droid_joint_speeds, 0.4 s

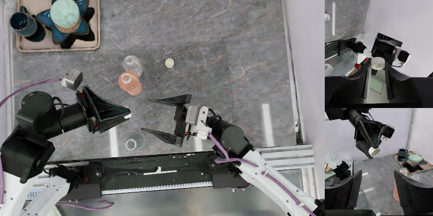R joints 41 56 30 41 -31 11, 195 -14 315, 30 93 22, 95 -29 -5, 73. L joints -26 63 67 -36 40 -82, 205 54 339, 31 -87 -40, 35 -29 89, 28. Camera 171 -45 931, 6 0 -100, -8 -100 -1

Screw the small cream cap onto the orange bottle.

[0.35, 0.20, 0.01, -0.08, 0.80, -0.15, 0.14, -0.12, 0.29, 0.49, -0.68, -0.54, -0.12, 1.00]
